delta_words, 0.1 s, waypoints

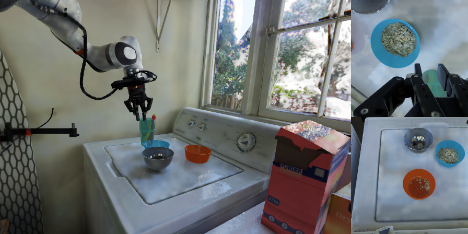R -148 153 807, 19 98 1, -95 18 25, 25. Camera 326, 1 17 99, 100 -6 0

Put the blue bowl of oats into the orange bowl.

R right 6 down 32 near 13 tipnear 2 ccw 10 tipright 3
